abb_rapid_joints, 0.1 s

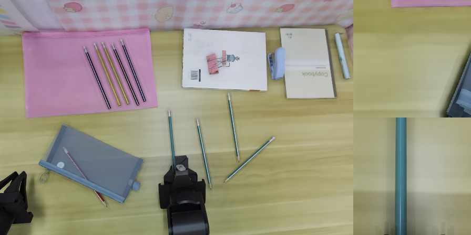R joints 1 1 27 -104 6 -24 67, 376 -88 13, 60 1 -80, 3 -100 1, 29. L joints -8 -12 4 114 13 0 -57, 386 268 68, 76 -1 -65, -2 -100 0, 14. Camera 403 -47 624, 17 -7 -98, -6 -100 6
T_ROB_R: MoveAbsJ [1.5,0.8,26.6,-104.2,6.1,-24.3,67.3], vmax, fine, tool0;
T_ROB_R: g_MoveTo 29.1;
T_ROB_L: MoveAbsJ [-7.6,-12.2,4.3,113.8,12.8,-0.2,-57.4], vmax, fine, tool0;
T_ROB_L: g_MoveTo 14.4;

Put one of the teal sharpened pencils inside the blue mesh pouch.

T_ROB_R: MoveAbsJ [1.2,0.8,26.8,-103.8,5.6,-23.9,67.7], vmax, fine, tool0;
T_ROB_R: g_MoveTo 29.6;
T_ROB_L: g_MoveTo 14.3;
